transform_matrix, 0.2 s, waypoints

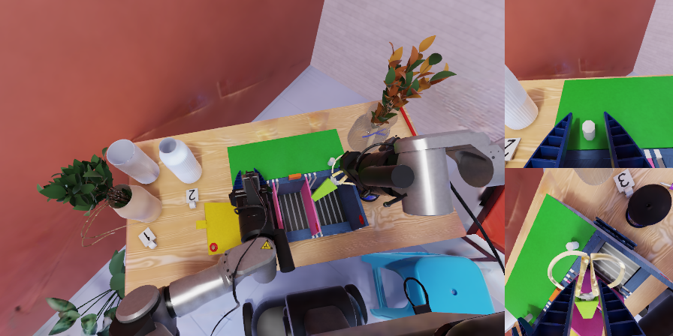R 380 -125 260, 36 -1 -93, -79 -54 -30, 29. L 461 139 195, 93 -3 -37, -3 -100 0, 41. Camera 199 138 895, 37 -2 -93, -19 -98 -5
right matrix: 0.496 -0.790 0.359 0.380 -0.845 -0.535 -0.010 -0.125 0.200 -0.298 -0.933 0.260; gripper: 0.029
left matrix: 0.370 -0.029 0.929 0.461 -0.013 -1.000 -0.026 0.139 0.929 -0.003 -0.370 0.195; gripper: 0.041

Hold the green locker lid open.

right gripper: 0.000
left matrix: 0.374 -0.028 0.927 0.460 -0.015 -1.000 -0.024 0.139 0.927 -0.005 -0.374 0.182; gripper: 0.040
